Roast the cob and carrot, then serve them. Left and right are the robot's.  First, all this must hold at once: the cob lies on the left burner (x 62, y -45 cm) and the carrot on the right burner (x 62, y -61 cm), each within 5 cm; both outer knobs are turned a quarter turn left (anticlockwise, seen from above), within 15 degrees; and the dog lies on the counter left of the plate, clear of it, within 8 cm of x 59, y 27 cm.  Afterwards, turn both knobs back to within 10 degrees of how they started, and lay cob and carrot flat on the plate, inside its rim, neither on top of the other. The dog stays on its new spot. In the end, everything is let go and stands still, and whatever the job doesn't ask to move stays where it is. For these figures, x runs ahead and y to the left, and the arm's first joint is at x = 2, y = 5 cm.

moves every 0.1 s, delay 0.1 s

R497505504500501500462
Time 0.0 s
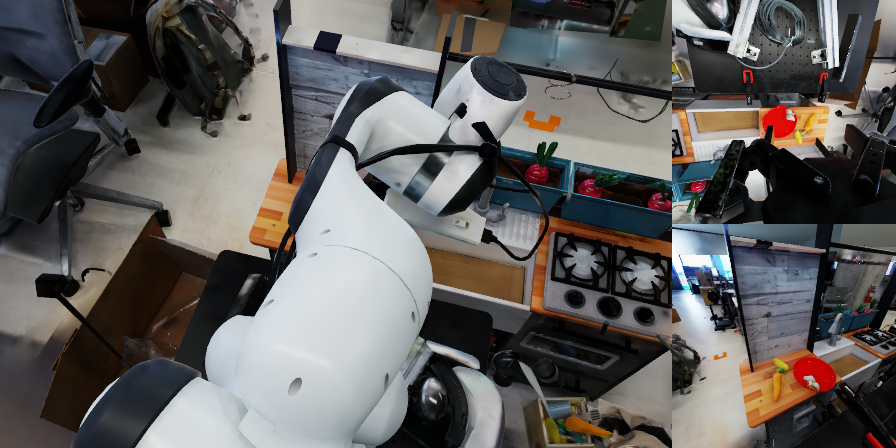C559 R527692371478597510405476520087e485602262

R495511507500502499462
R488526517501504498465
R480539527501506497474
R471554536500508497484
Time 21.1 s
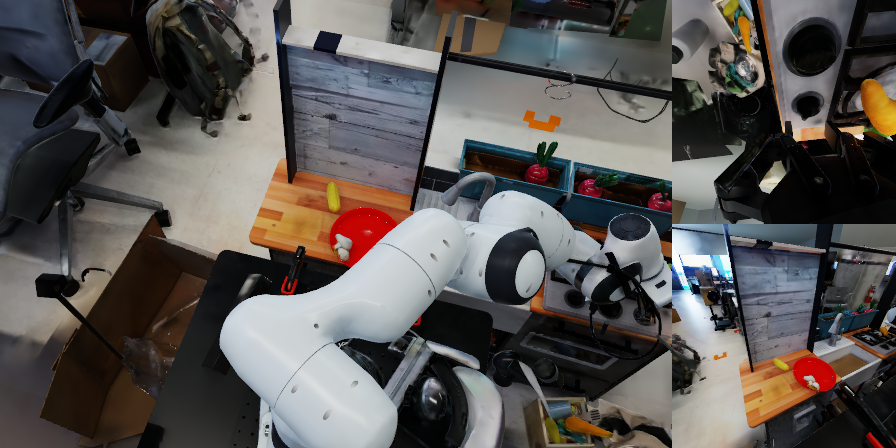C559 R683799375550586487536493593046e555689351

R504491504
R501495501
R500498499
hold
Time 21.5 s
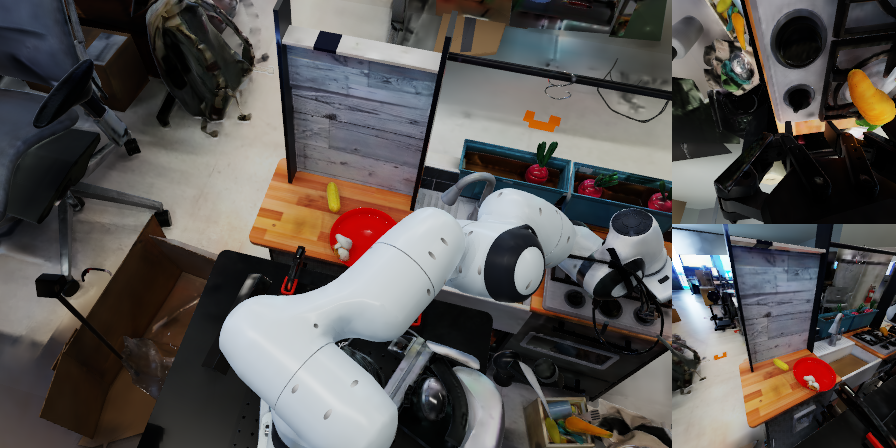C559 R685797376551585488536491593046e555689351

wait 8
R499502499
R499505499
R499512499
R499518499
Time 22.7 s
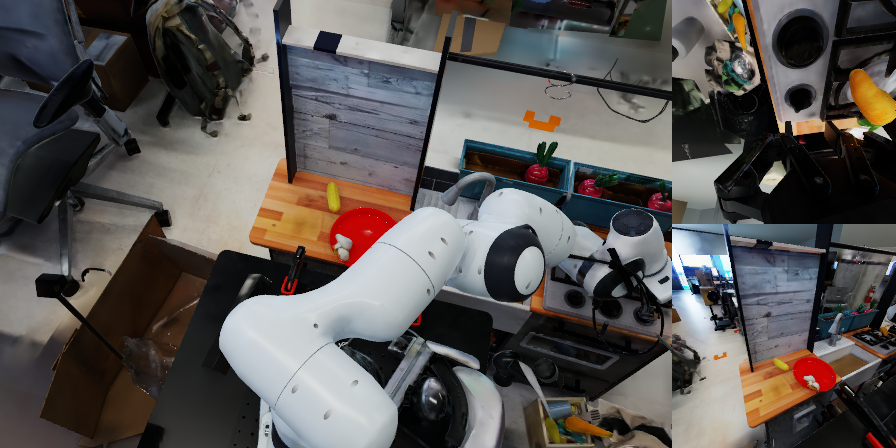C559 R684797375551585487537492593046e555689351

R500518500
R501521501
R503521503
R505520504e508522481
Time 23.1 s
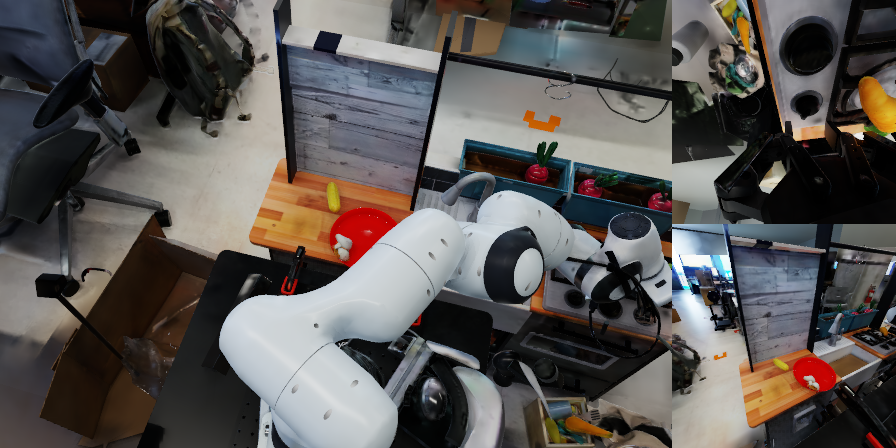C559 R683800374550586486538493592046e555691351

R505519504e508522480
R506518505
R506516505
R505515507
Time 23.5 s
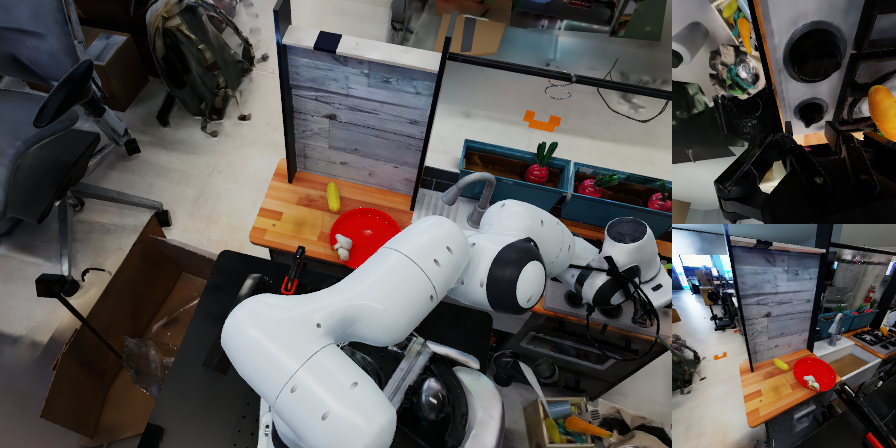C559 R683804373550586486538493592046e556693348

R503514507
R503513507
R503511506
R503510506
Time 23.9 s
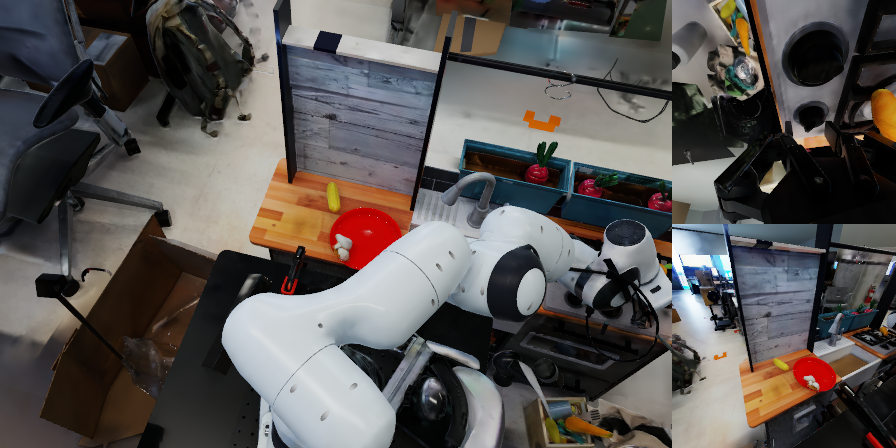C559 R683805374550586486538493592046e556695347

R503508505
R503508505
R503508505
R502508505
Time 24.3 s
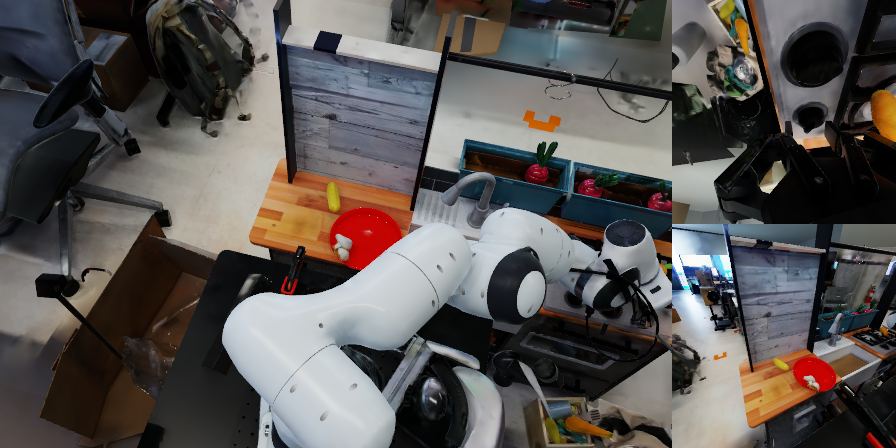C559 R684806374550586486538493592046e557697346

R503507506
R501505506e504507491
R499505506e503504493
R499502505
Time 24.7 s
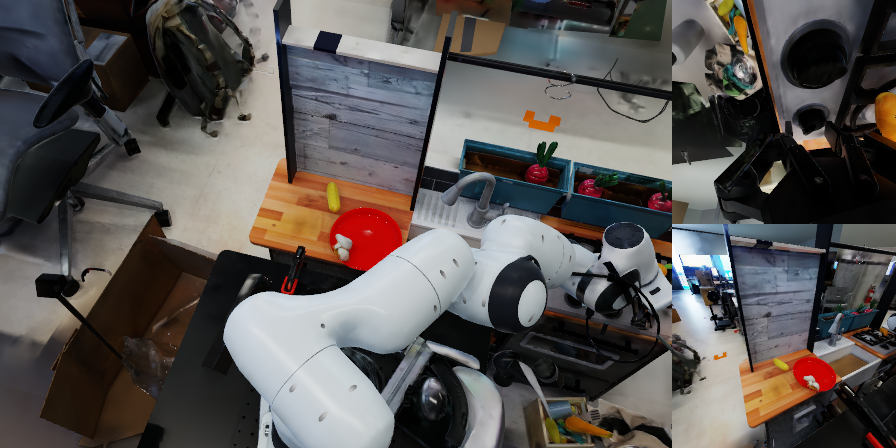C559 R684808374550585487537493593046e557699344

R502497504
R502495503
R502495503
R501495502
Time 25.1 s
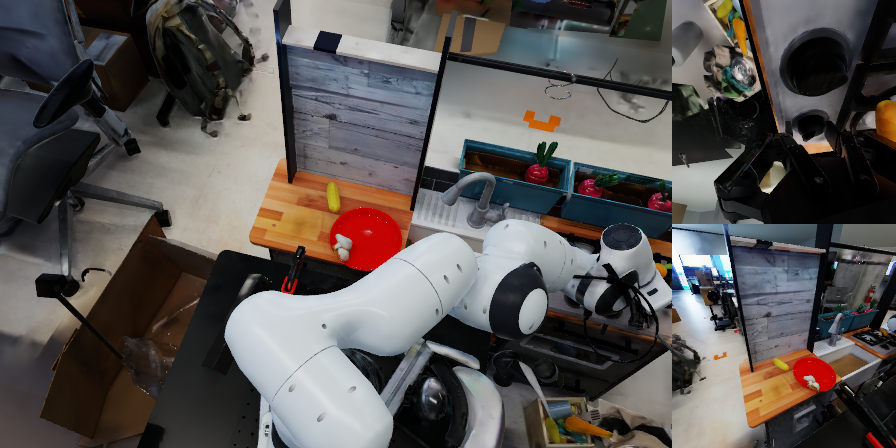C559 R684808375551585487537492593046e558699343

R501496502
R501496501
R501497500
R500497500
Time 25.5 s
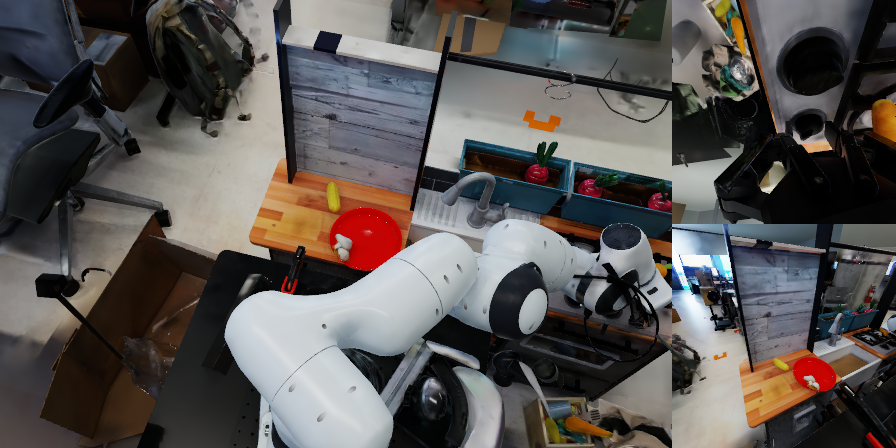C559 R684808375551585488536492593046e558699343

R500498499
R500498499
R499499498
R499500498
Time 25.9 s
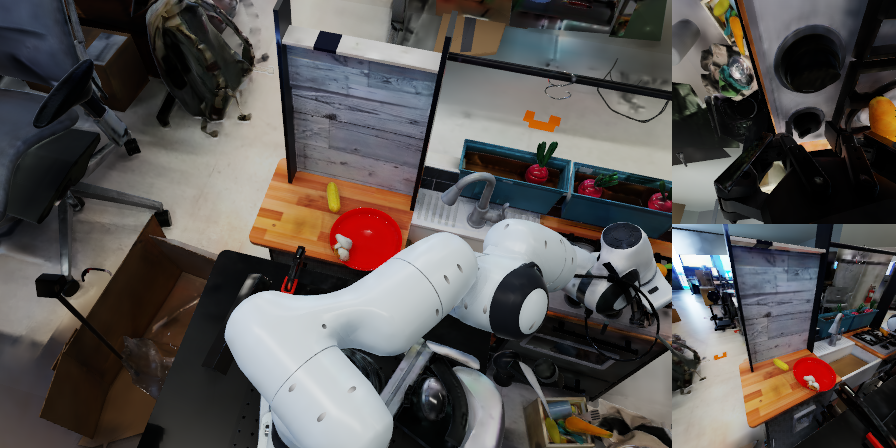C559 R685807375551585488536491593046e558699343

R498500498
R498500498
hold
hold
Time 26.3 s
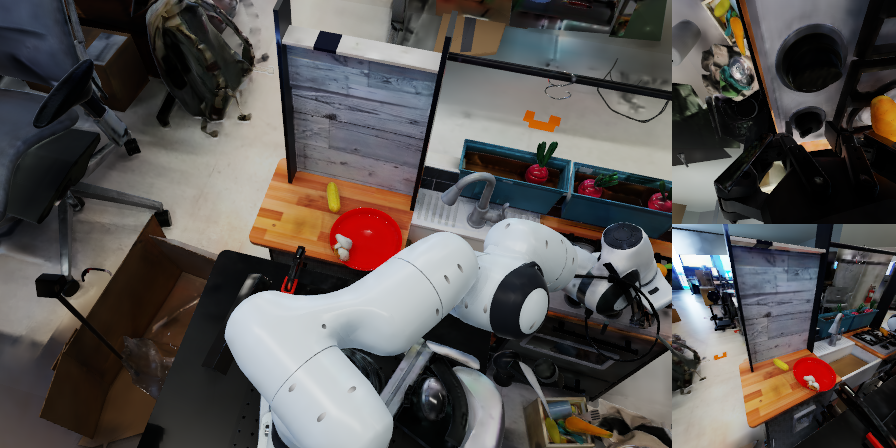C559 R684807375551585488537491593046e558699343

hold
hold
R499500502
hold
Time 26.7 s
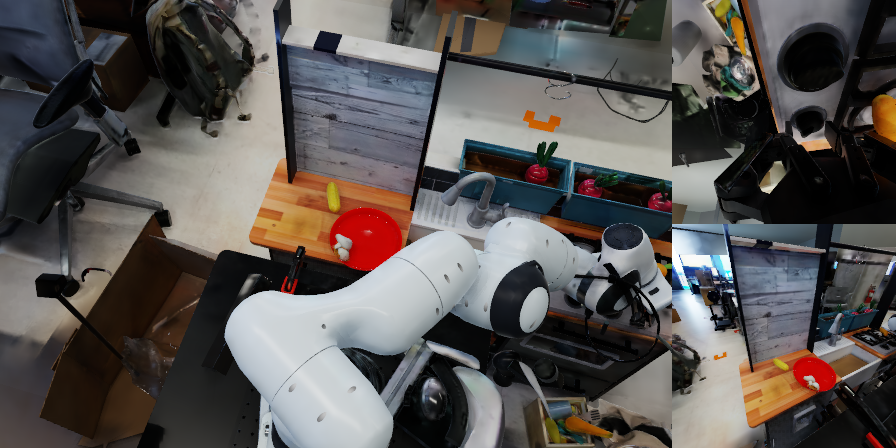C559 R684807375551585488537491593046e558698343

hold
hold
hold
hold
R501500499500501500460
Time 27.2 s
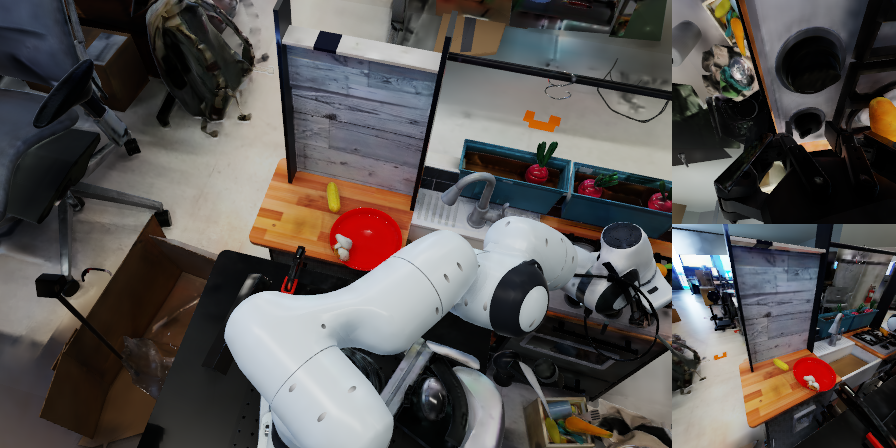C559 R684807375551585488537491593046e558698343

R501500499500501500460
R501500499500501500460
R501500499500501500465
R501500499500501500465
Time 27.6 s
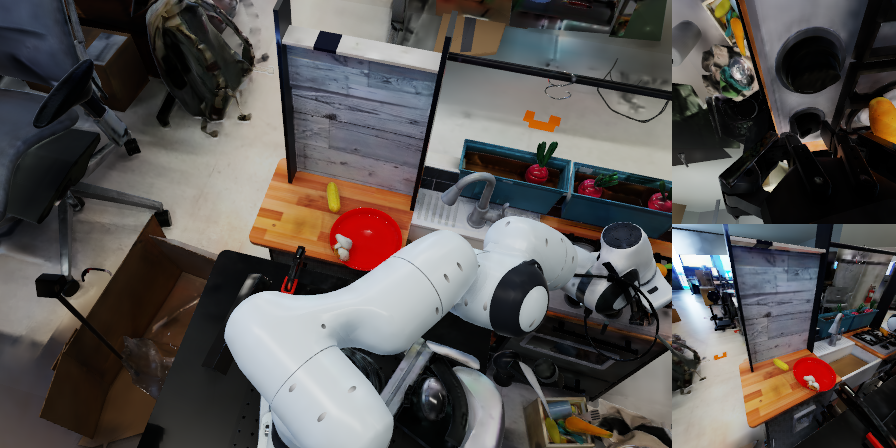C559 R684807375551585488537491593035e558698343

R501500499500501500465
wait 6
R501500499500499500490
R501500499499497501490
R501500500499493501490
R501501500499488502490
R500501501498483502490
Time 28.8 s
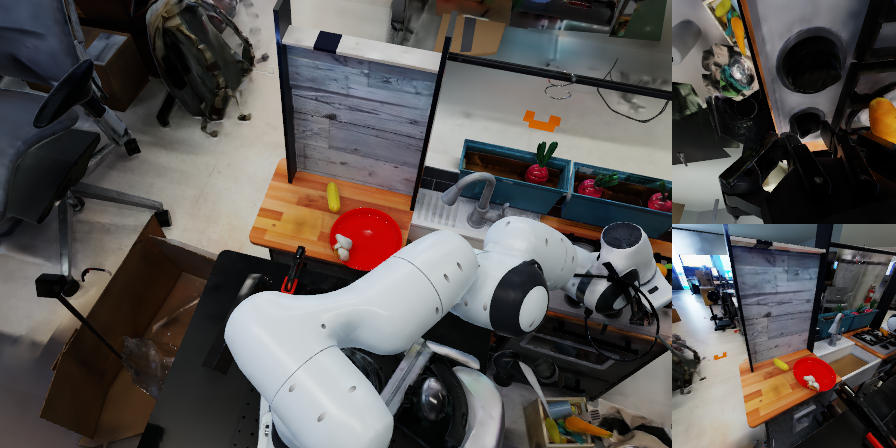C559 R684807375551585488534493594035e558698343

R500501501499479502490
R500501501499477502490
R500501501499476501490
R500501501499476501490
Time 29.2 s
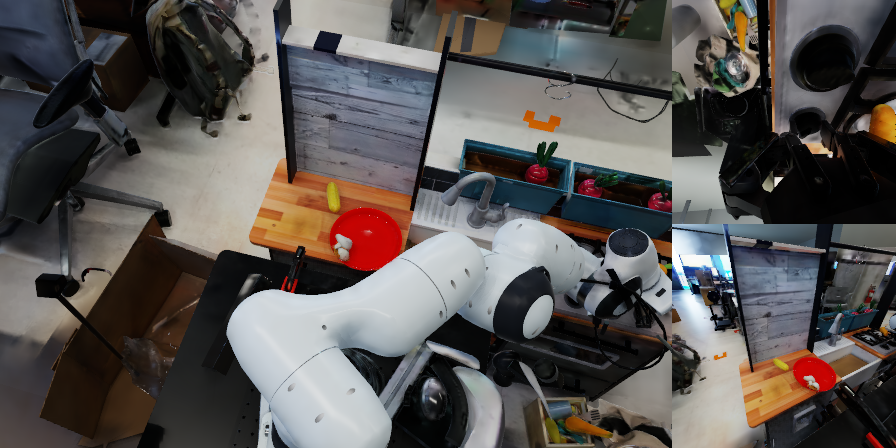C559 R684807375549587495519495598035e560696342

R500501501499476500490e514488481
R500501501498475500490
R500500501499475499490
R500500501499475499490
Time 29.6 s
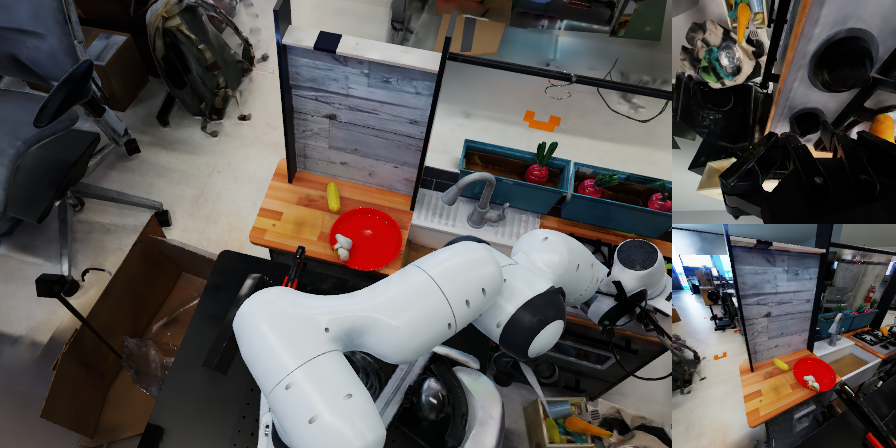C559 R684807376547588504495498600035e563693337

R499500501499475498490
R499500501498476497490
R499500502498476497490
R499500501498476497490
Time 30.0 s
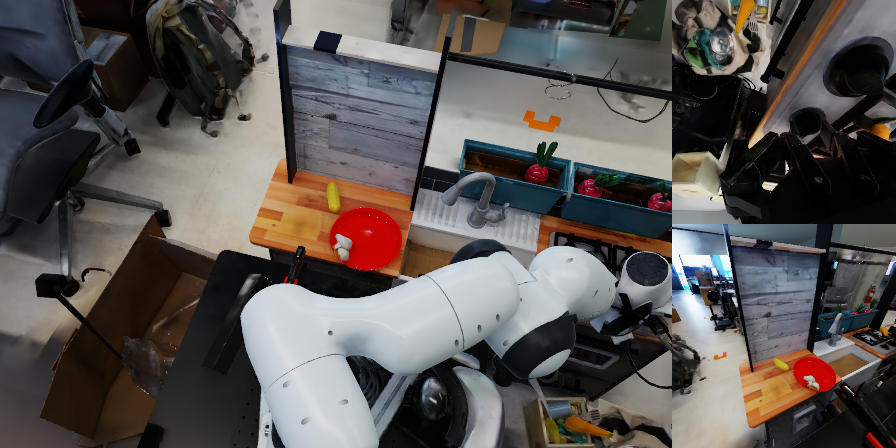C559 R684807376545588512477499597035e566692332

R499500501499475497490
R499500501499475496490
R499500501499476496490
R499500501499476496490
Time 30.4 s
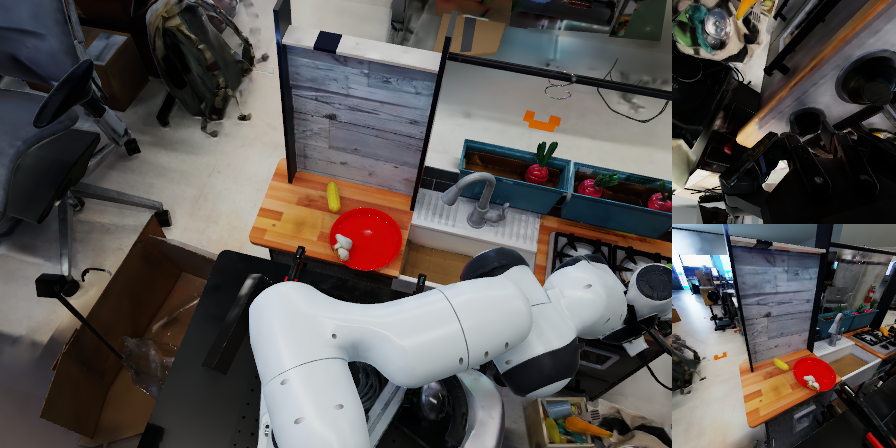C559 R684807376542588520456501590035e568692327

R499501501499476496490
R499501501499476496490
R498501501499476496490
R498501501499477496490
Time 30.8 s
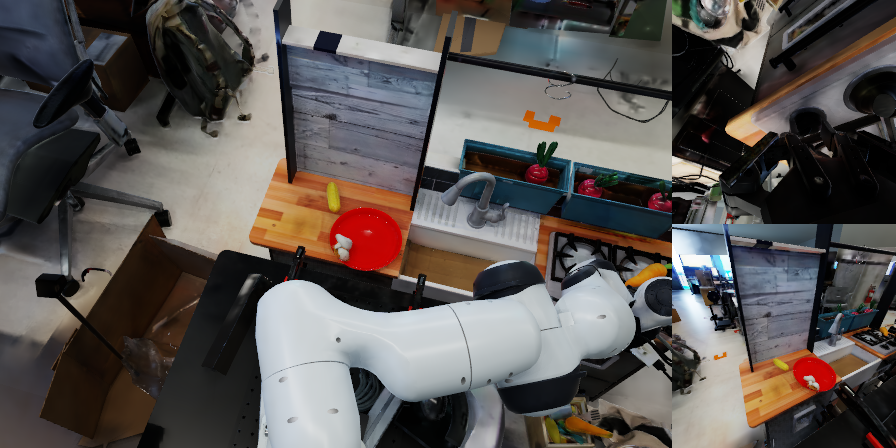C559 R684807376540587528437503578035e569693321

R498501501499477496490
R498501501499477496490
R498501501499476496490
R498501501500478497490
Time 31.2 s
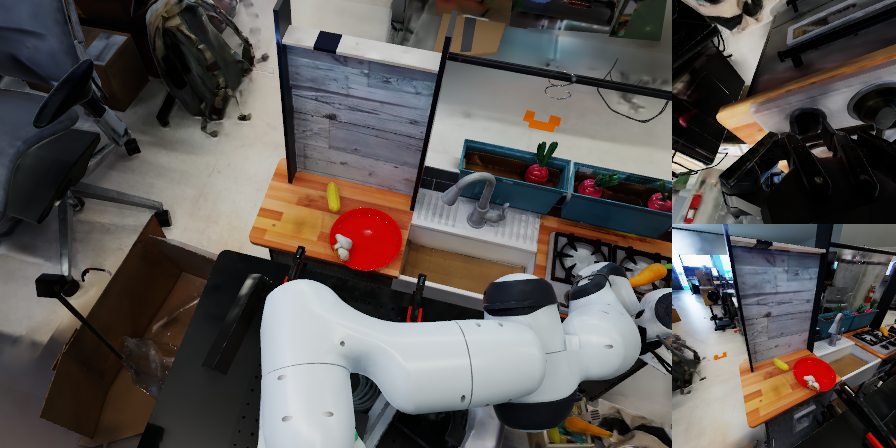C559 R684807376535586536421507561035e570695316

R498501501500480497490
R499501501500484497490e498506498
R499501501500487498490e499504501
R499501501500492498490
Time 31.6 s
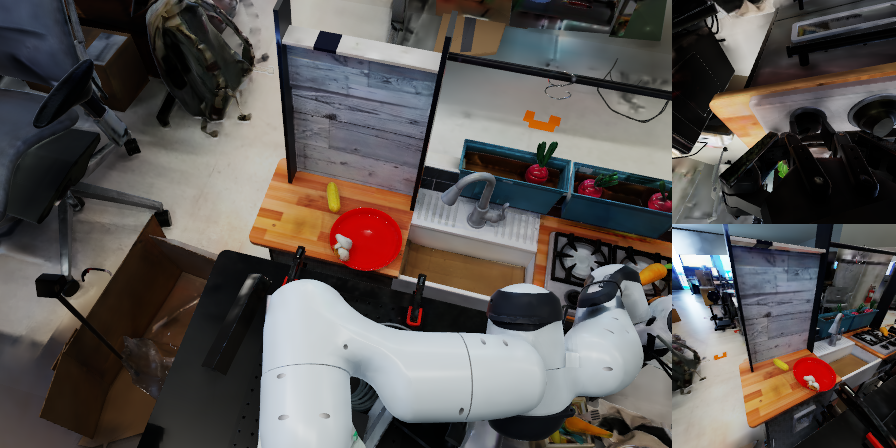C559 R684807376531586541413508549035e570697314

R499501501500495499490
R499501501500496499490
R499501501500497499490
R499501501
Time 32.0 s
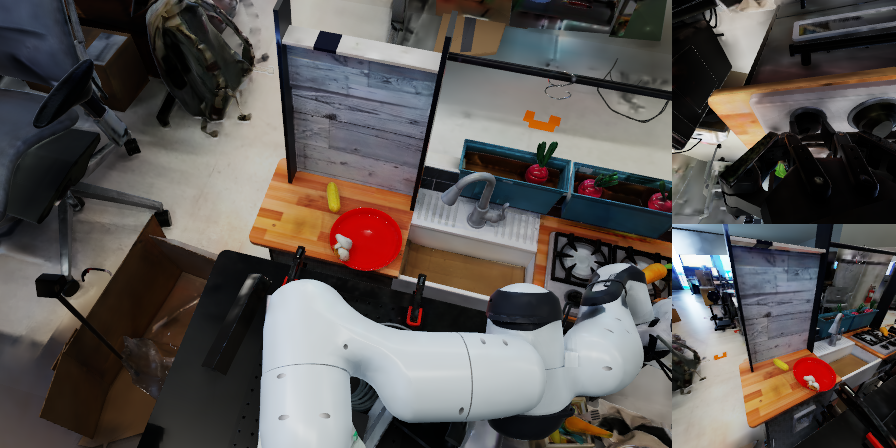C559 R684807376530585543411509545035e570697314

R499501501
R499502501
R499502501
R499502501
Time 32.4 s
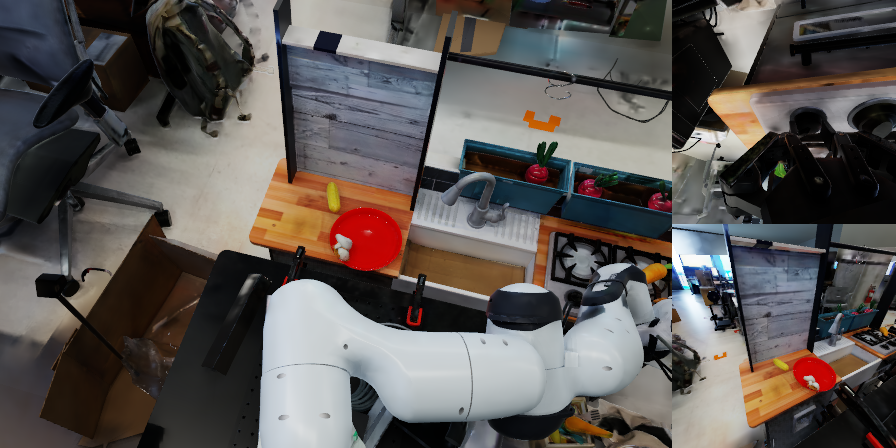C559 R684807376530585543411509545035e570697314

R499502501
R499502501
R499502501
R499501501
R499501501500499500516
R499500500500500500516
R499500500500500500516
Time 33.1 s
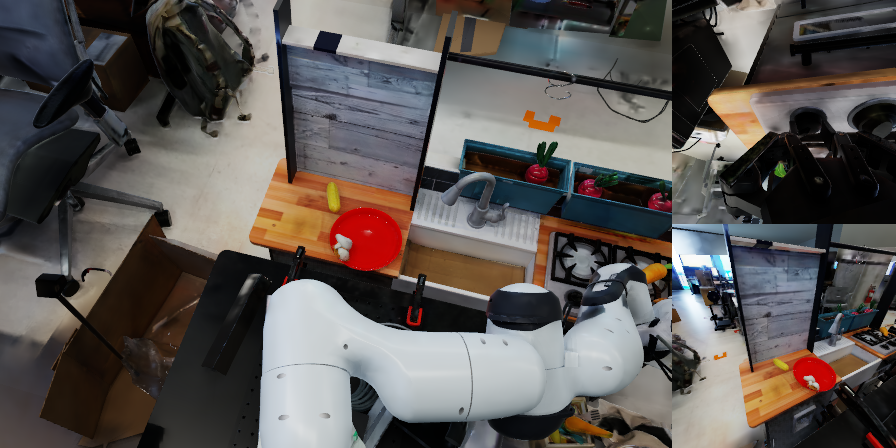C559 R683807376529586543411508544042e570697314

R501498500500500500509
R503494499
R504490499
R505481499
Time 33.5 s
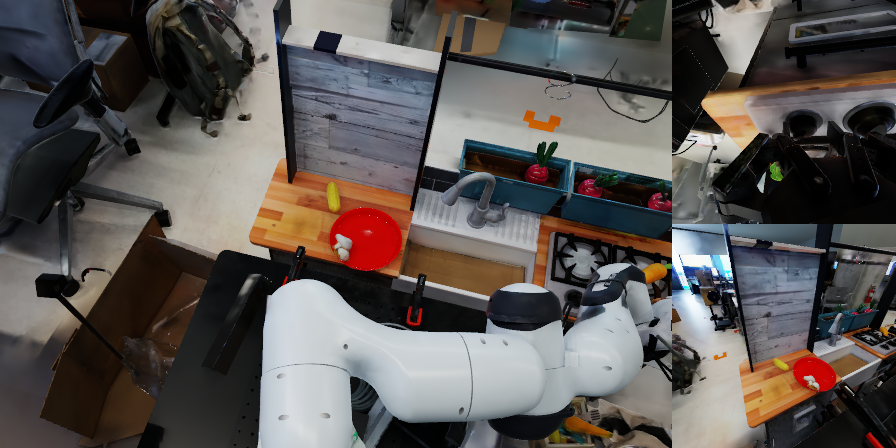C559 R682808377528586543410507544051e570697314

R505473500
R504466499500500498500
R503463496
R502466493e511456490
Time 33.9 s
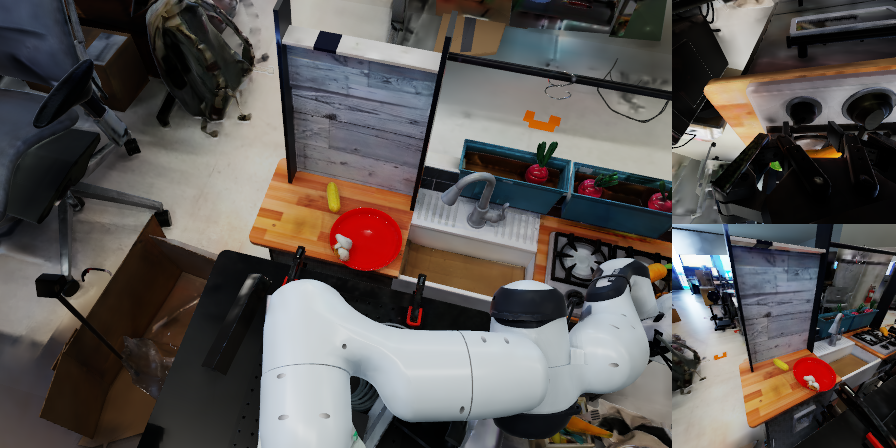C559 R683802379528586544409508542051e571692313

R501470491e509459491
R500475491
R499478493
R490481496499501498500
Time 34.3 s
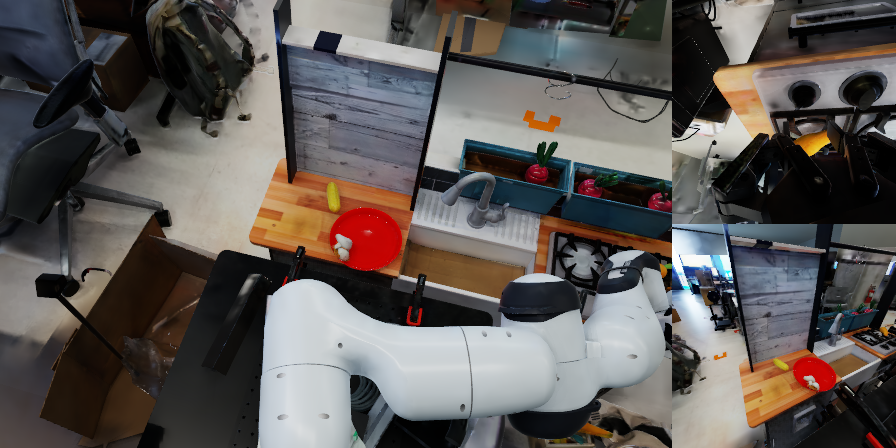C559 R683796379527586544410507542051e573684312

R481482499499500499500
R461484505497499500500
R445484509496499502500
R427484514494498503500
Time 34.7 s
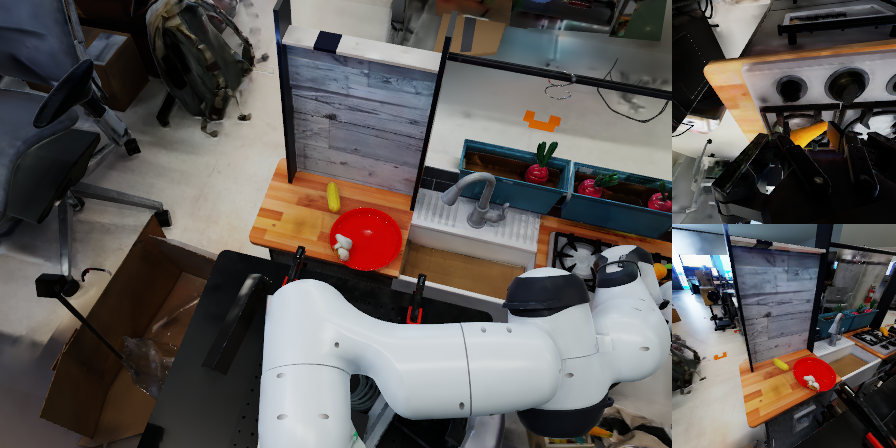C559 R677794381526586544408507540051e574678312

R416483516492498503500
R409482516491497503500
R407480516491497503500
R408479515491497502500
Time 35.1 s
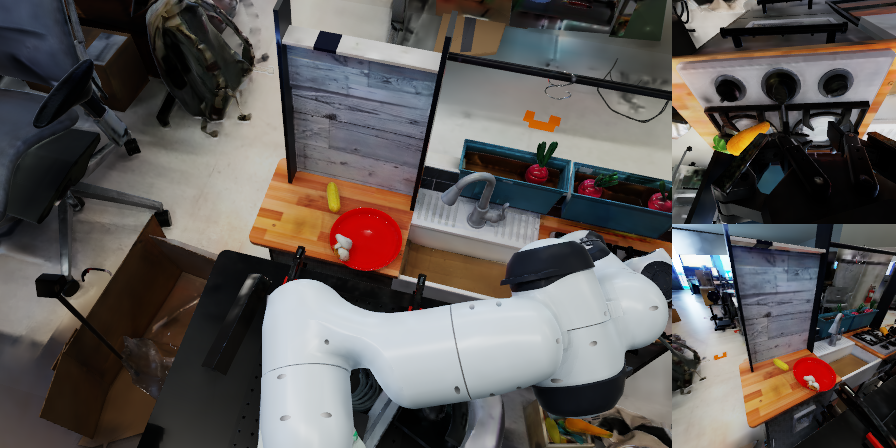C559 R654794390518590540406504534051e572664316

R409478514492498502500
R410478515492498501500
R411477517492498501500
R413477518493497501500
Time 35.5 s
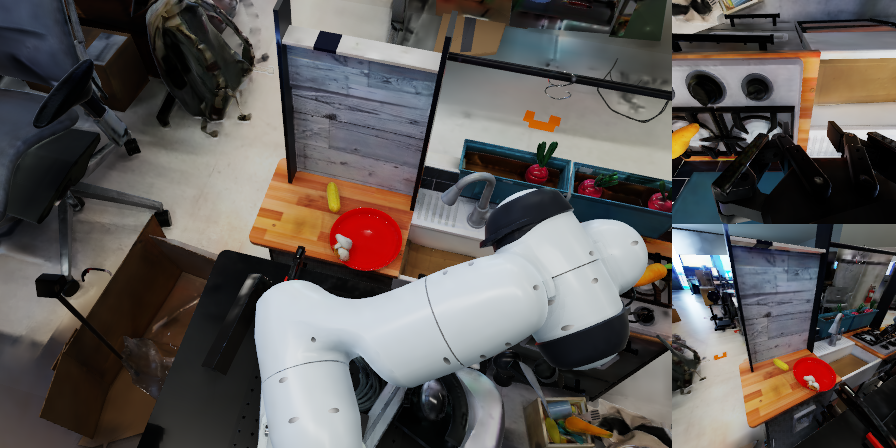C559 R626794398511594533404501528051e567650326

R414477520493497501500
R415477521493497500500
R416478522494498500500
R416479523494498499500
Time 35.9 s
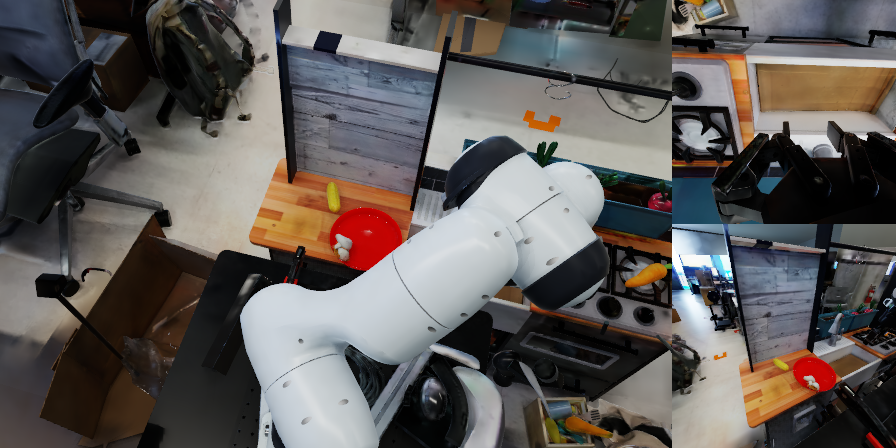C559 R595792406504597524402498522051e555639341

R416480524494498499500
R417482523494498498500
R417483523494497498500
R416485522494497498500
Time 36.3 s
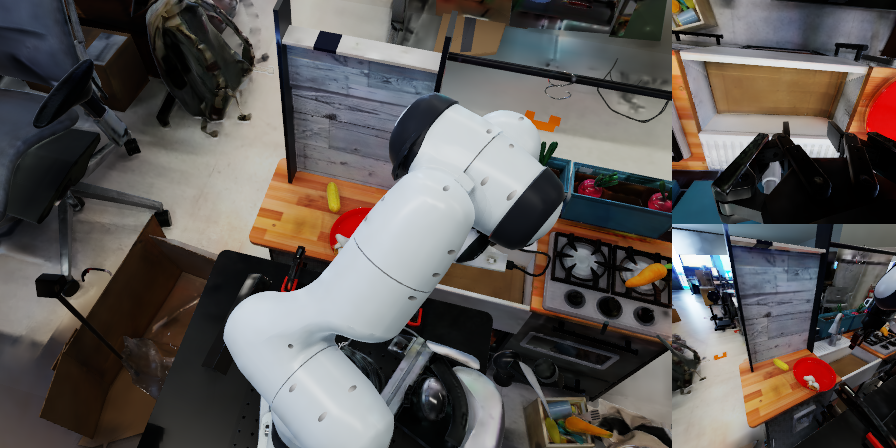C559 R572791413501598517402498518051e542633353

R416486521494497499500
R415489518494498499500
R416492516494498499500
R415496511494497499500
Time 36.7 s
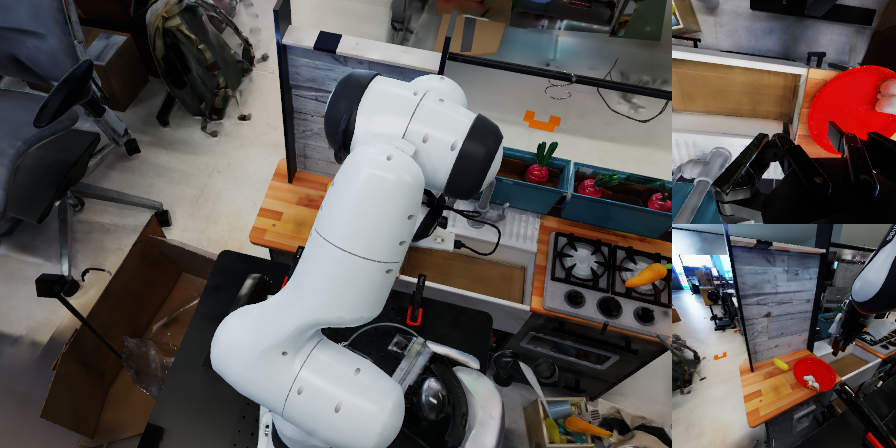C559 R544790420500600510401499514051e524630363

R415499509494497499500
R422500507495498499500
R429501506495498499500
R448500506497499499500
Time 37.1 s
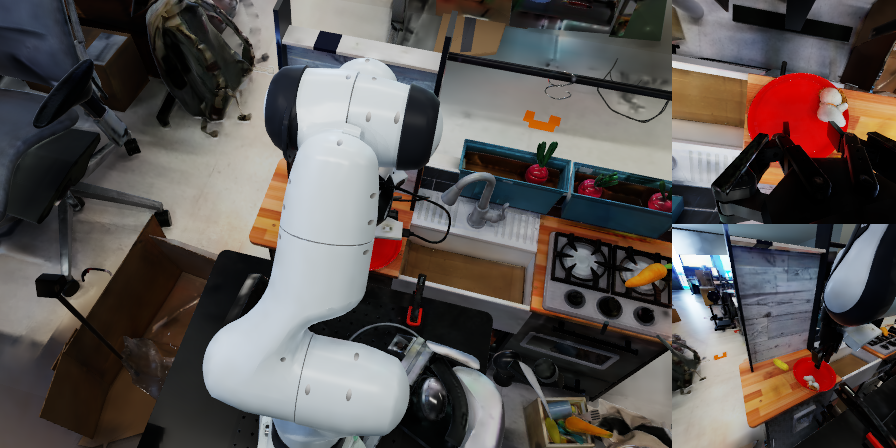C559 R518792422499600502400499509051e507630369

R465500506
R484499507
R496498507
R501498507
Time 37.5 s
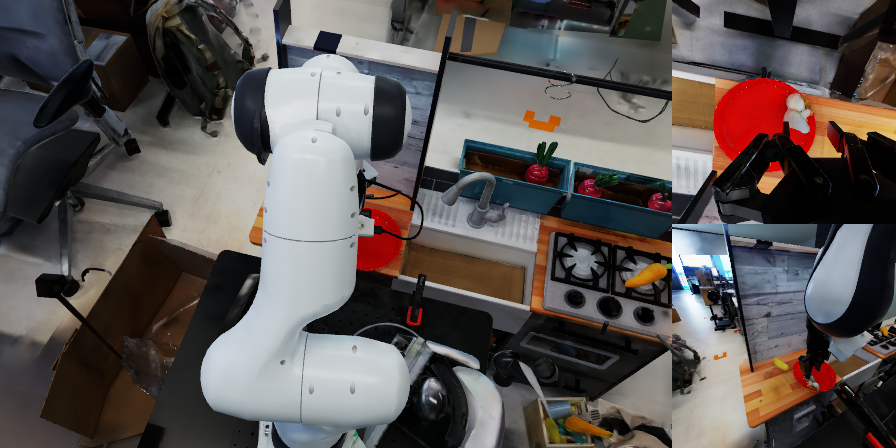C559 R506793422499600499400499508051e499630370

R501498508
R498498508
R497498508
R497499508
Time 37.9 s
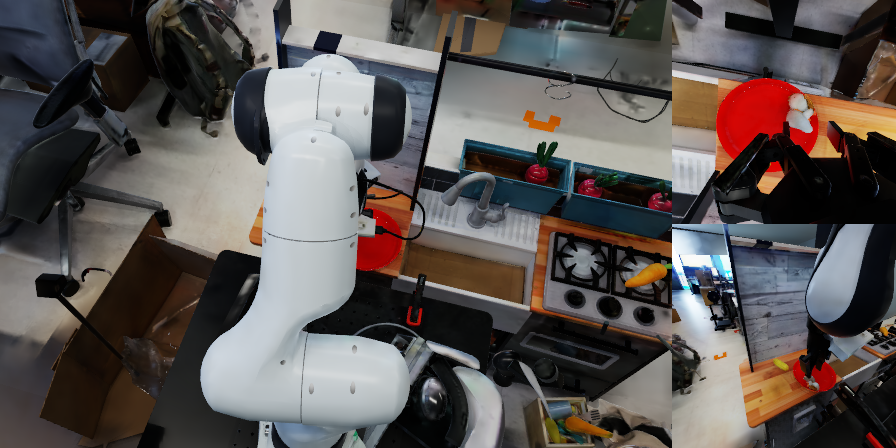C559 R507793422500600499400500508051e499630370

R497499506
R498500504
hold
hold
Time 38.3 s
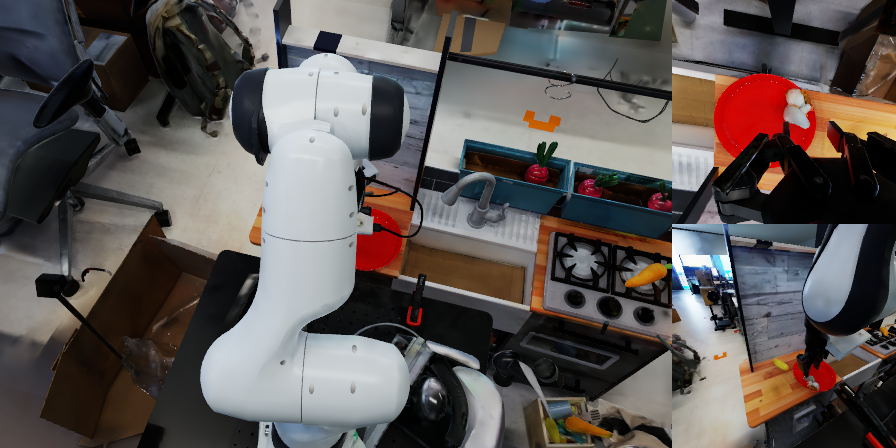C559 R506792423500600500400500509051e498630370

hold
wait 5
R501504500500499500517
R501508499500499500517
R502517497500499500514
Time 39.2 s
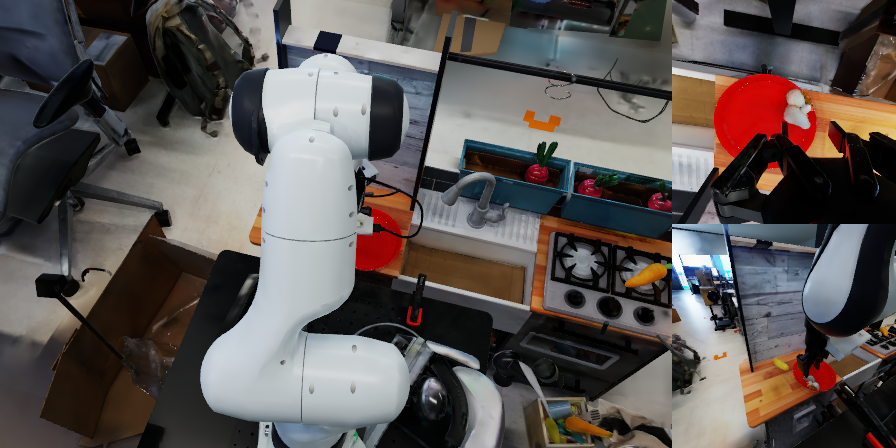C559 R506793423500600499400500509063e498631371

R503525496500499500505
R503532496
R503535497
R503532500
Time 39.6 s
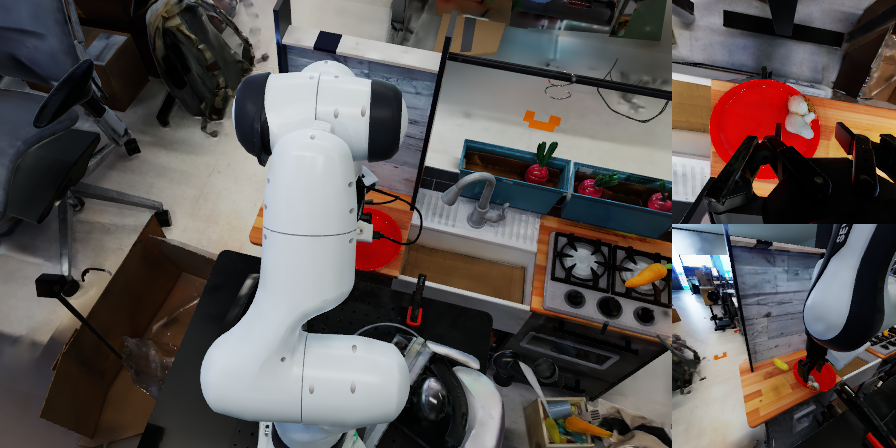C559 R506799421500600499400500509069e498635373

R502527502
R502518504
R502511504
R501505504
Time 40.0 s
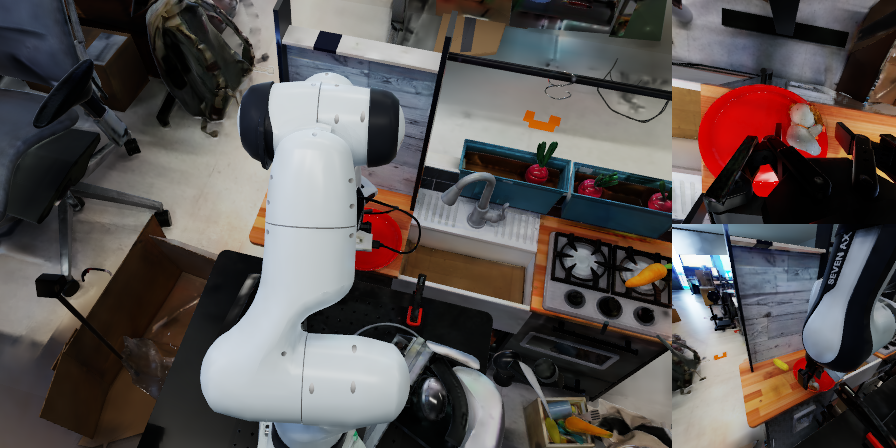C559 R507807421501600499400501509069e498641376

R501502503
hold
hold
hold
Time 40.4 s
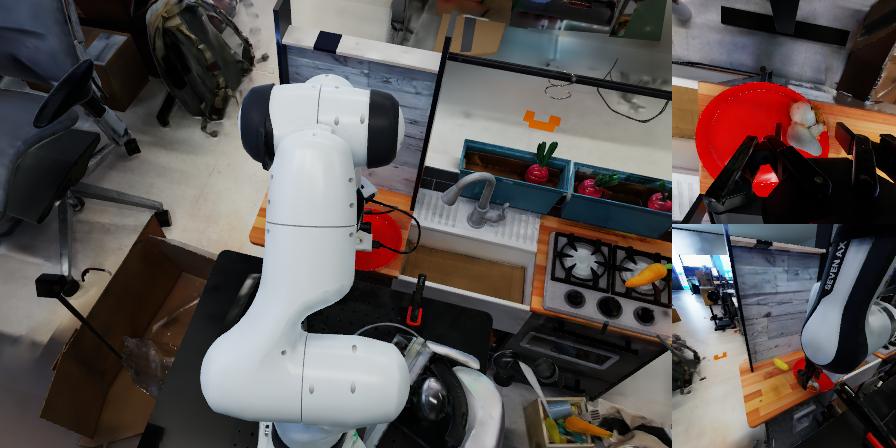C559 R507808422501600499400501509069e498643377

hold
R501500500500499501460
R500500500500499501460
R498500500500499501460
R497500500500499501460
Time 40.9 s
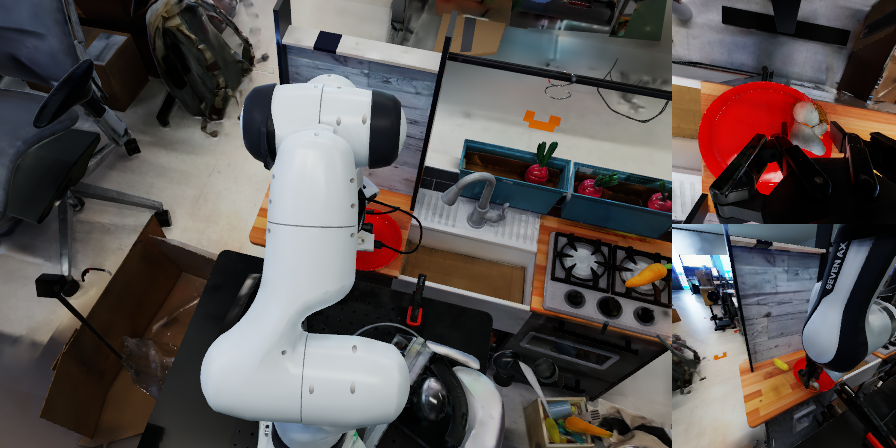C559 R508808422501600499400501509051e499643377

R497500500500500501460
R498500500500500500463
R500500499500500500466
R500500499500500500467
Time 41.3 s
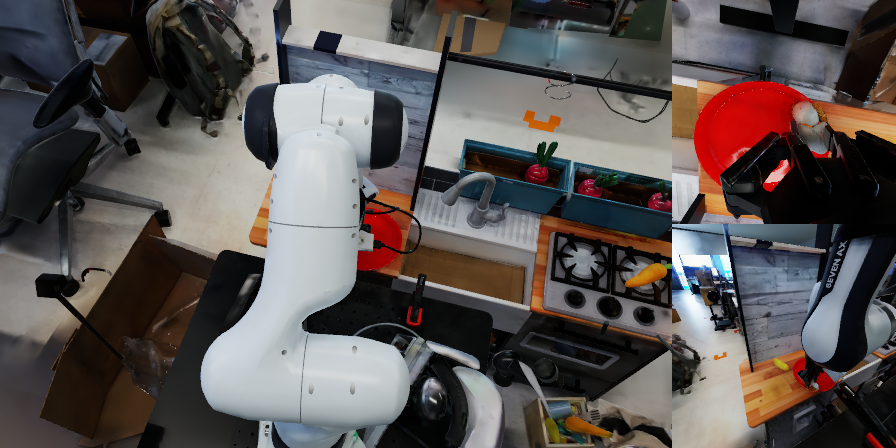C559 R507808422500600499400500508033e500642376

R500500499500500500467
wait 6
R501496499
R501492499
R500481499
R500470499
R495461504
R490454508
R478459517
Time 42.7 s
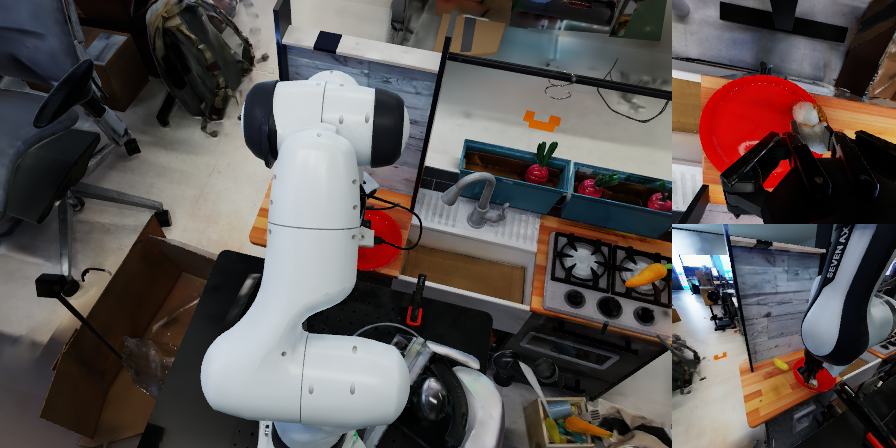C559 R507803424500600501400500508032e499640375

R467466525
R456477535
R451486544
R450492549
